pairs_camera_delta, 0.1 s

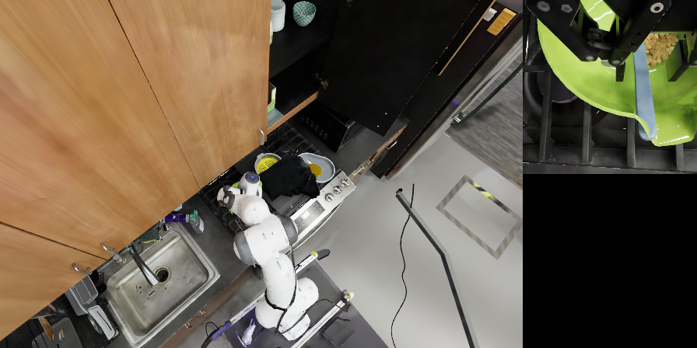R -130 164 1612, -26 44 86, 66 73 -18, 45. Camera 1817, 0 -44 -90

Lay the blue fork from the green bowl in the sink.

position x=-2 y=+2 z=+10 rotation rx=+0.9 ry=-0.8 rz=-1.3 grip=+1
